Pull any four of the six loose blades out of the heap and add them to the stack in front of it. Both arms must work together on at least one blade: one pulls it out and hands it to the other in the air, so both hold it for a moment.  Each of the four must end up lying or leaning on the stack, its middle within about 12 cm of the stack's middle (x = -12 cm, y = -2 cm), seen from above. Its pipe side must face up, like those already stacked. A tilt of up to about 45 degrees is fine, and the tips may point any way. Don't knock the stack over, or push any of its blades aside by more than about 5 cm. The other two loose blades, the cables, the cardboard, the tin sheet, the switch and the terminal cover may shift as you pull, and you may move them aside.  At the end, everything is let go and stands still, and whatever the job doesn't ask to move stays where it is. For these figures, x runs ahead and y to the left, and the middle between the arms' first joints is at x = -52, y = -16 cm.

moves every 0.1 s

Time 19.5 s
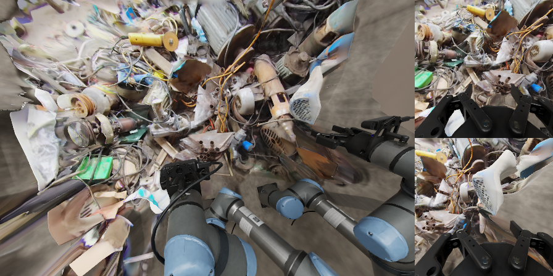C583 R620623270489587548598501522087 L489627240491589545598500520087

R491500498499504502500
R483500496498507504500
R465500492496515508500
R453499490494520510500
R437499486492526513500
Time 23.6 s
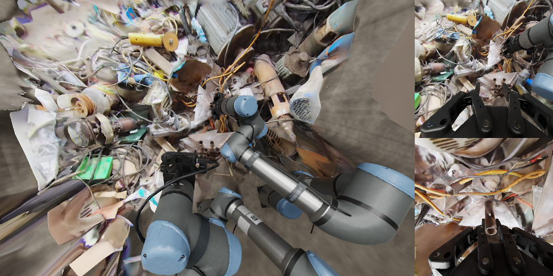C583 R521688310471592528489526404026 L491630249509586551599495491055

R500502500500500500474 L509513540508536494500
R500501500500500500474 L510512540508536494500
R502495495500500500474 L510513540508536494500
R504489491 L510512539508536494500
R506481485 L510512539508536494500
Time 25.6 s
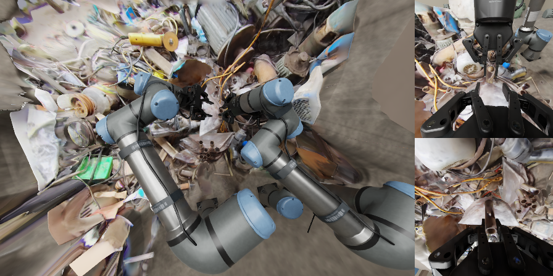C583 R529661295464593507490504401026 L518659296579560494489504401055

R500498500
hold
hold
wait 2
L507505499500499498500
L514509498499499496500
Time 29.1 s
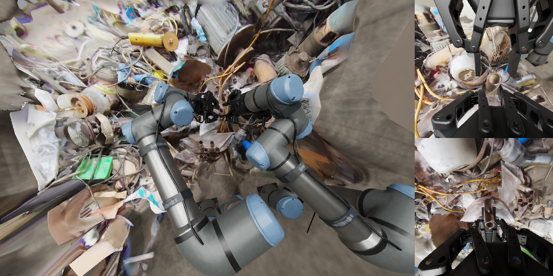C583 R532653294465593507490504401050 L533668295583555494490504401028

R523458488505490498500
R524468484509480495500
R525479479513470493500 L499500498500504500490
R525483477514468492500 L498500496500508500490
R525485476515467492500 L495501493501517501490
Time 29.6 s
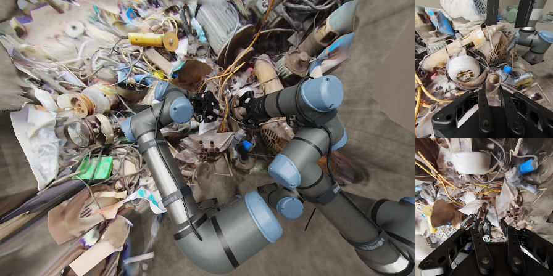C583 R543639286469594511527520406050 L532668294583555489484504401028

R525486476515467492500 L494502491502522502490
R525486476515467492500 L492503489503530503490
R526486476515467492500 L491504487503533504490
R526486476515467491500 L490504486503536504490
R526486476515467491500 L489505485503536504490
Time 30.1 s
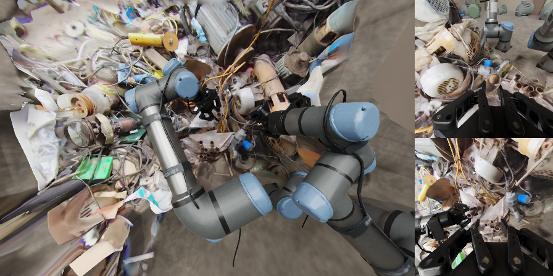C583 R555633276472594519573533440050 L529669288565561454439506421028

R526487478514467491500 L489506484503536503490
R528488480514468492500 L488508484503536503490
R530489483514467492500 L488509483502536503490
R531489484515467492500 L487510484502536504490
R535490487515467491500 L488511484503536504490
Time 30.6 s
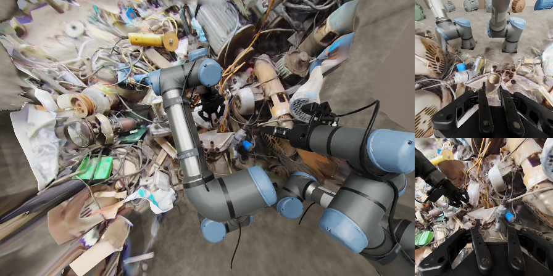C583 R569627268472592526595531494050 L523673280527566430405504468028

R537491488515468492500 L489512486503536504490
R540493491515468492500 L491512486503531503490
R540494493515467492500 L492512488502526503490
R541494495514467491500 L493521487502515501490
R541494495514468492500 L494528486501508501490
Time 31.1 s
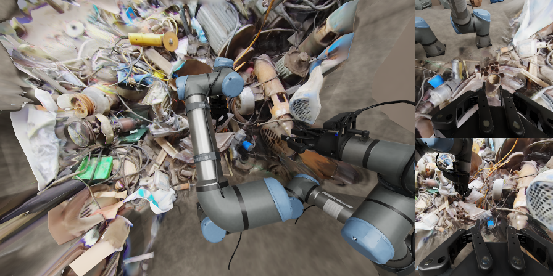C583 R587623264467589533586514549050 L520681274494569428400500508028

R535495496512473493500 L495534485500503500490
R530496496511476494500 L496534487500503501490
R520498498507484496500 L497529490
R514499498505489497500 L498523492500502500490
R506500499502496499500 L498517494
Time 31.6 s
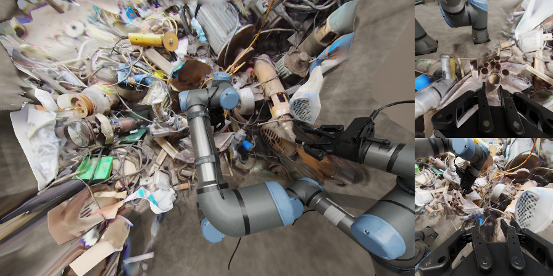C583 R597622264463586534569500573050 L519695269492569428401500512028

R503500499 L498517494
L498517494
L498517494
L497516495
L497516495
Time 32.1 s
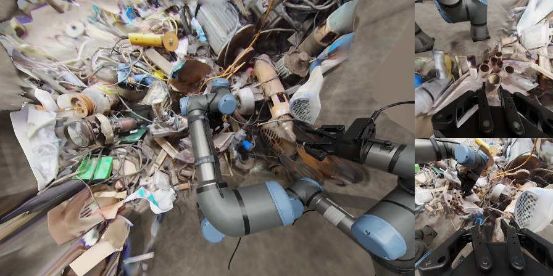C583 R598621263463586534568500573050 L519702266491569428401500512028

L498511496
L499505498
hold
hold
L499500501500500500517
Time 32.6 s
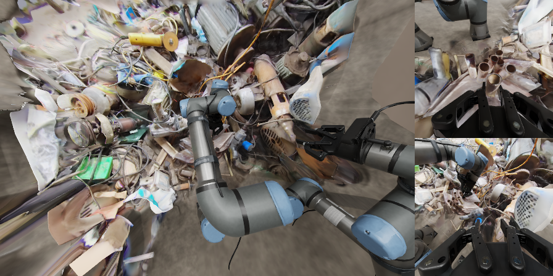C583 R598622263463586534568500573050 L518704266491569428401500512028

L499499502500500500517
L499499502500500500517
L499500500500500500512
L500501500
hold
L501494507
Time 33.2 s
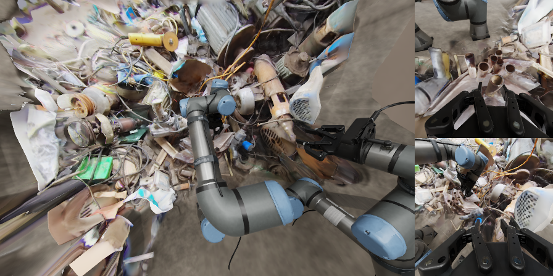C583 R598622263463586534568500573050 L518703266491569428401500512045

L502488512
L504477525
L506471532
L507465545511503496500
L508465550522506491500
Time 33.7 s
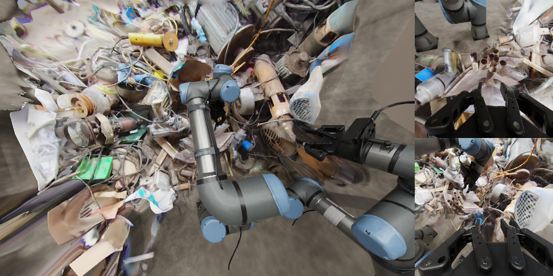C583 R598622263463586534568500573050 L520692280492574434401502514045

L508464555531508486500
L508463556531508486500
L508464558532509486500
L508467558532509486500
L509475562529508487500
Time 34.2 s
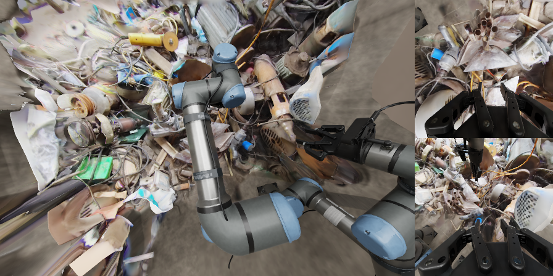C583 R598622263463586534568500573050 L523677307504598479406511531045

L509483565526507488500
L509492561521506491500
L507497554518505492500
L506500538512503495500
L504500528509502496500
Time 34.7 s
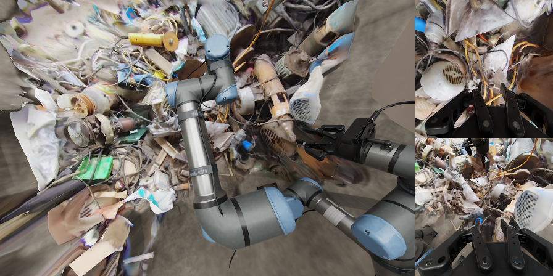C583 R598622263463586534568500573050 L525673331516598508410511542045

L502500513504501498500
L500500506
L500500500
hold
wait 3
L502508501
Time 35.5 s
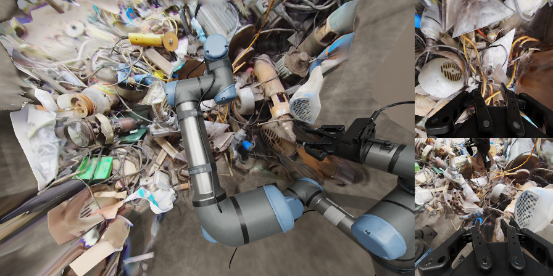C583 R598622263463586534568500573050 L526674333517598510410511543045

L503515501
L505525502
L506528501
L506528502
L505525502
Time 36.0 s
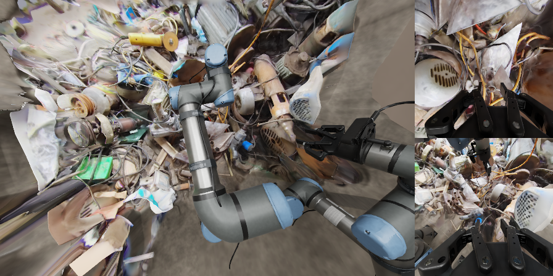C583 R598622263463586534568500573050 L527684334517598510410511543045

L504520502
L504516501
L503510500
L502507500
L501504500500500500460
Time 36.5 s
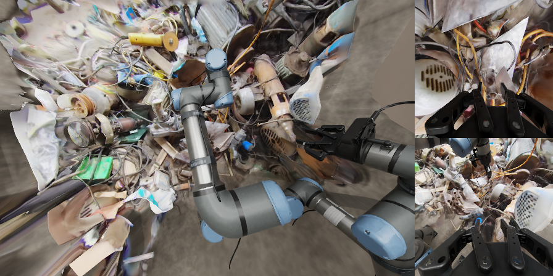C583 R598622263463586534568500573050 L528689335517598510410511543045

L501504500500500500460
L501503500500500500460
L501502500499501500470
L501501500499501500473
L501501500499501500473
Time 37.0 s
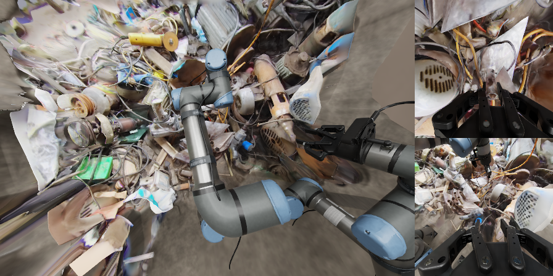C583 R598622263463586534568500573050 L528690335517598510410511543027

L498500493500500500473
L495498485
L491497477
L488495476
L488494476
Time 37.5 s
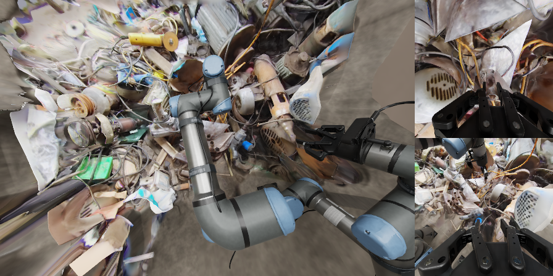C583 R598622263463586534568500573050 L526689327517598510411512543027

L488493476
L489490477
L489487478
L489478477
L488470476
